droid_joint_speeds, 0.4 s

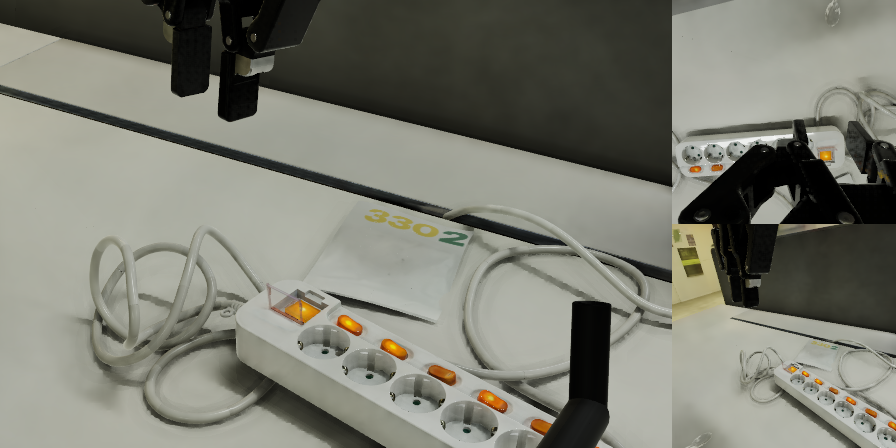R joints -7 -6 -8 -133 1 119 -1, 439 -113 290, -13 6 -99, 26 96 2, 36. Camera 48 -401 503, 74 41 -53, 48 -88 0

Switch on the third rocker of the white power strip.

[-0.05, 0.35, -0.03, 0.14, 0.04, 0.29, -0.16, 1.00]
